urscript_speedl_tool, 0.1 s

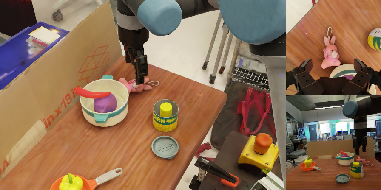R -22 651 727, 0 100 -1, 31 -1 -95, 85. Camera 730, 0 72 70, 100 0 0

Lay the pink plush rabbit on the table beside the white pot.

speedl(in_tool([0.000, -0.001, 0.005, 0.00, 0.00, 0.00]), a=5)
rq_move(0)
